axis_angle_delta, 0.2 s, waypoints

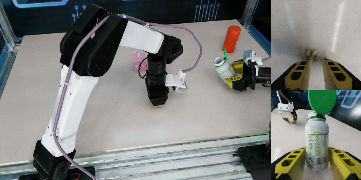R 307 -289 52, 47 84 -26, 88 -44 17, 49. L 256 -11 13, 0 -5 -100, -100 0 0, 26. Camera -294 136 620, 71 -9 -70, -14 -99 -1

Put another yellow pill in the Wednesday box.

right position: 0.0 0.0 0.0; rotation: -0.29 -0.95 0.09 0.2; gripper: 3.5
left position: -0.1 0.0 0.2; rotation: -0.61 -0.29 -0.74 0.5; gripper: 2.6
